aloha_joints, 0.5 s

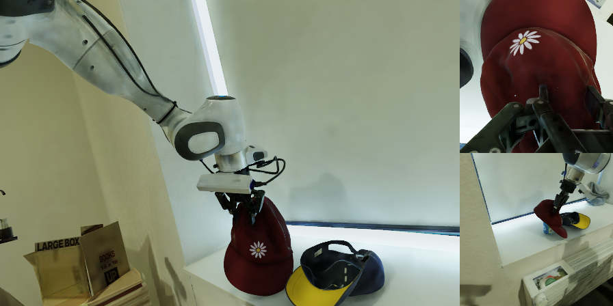R joints 10 15 -13 -124 40 148 -45, 617 3 180, 26 28 -92, -19 95 23, 44. Camera 40 -449 354, 79 61 2, 59 -77 -25
[0.173, 0.259, -0.232, -2.162, 0.703, 2.577, -0.789, 0.50]

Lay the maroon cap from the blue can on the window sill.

[0.184, 0.192, -0.262, -2.160, 0.634, 2.511, -0.727, 0.04]
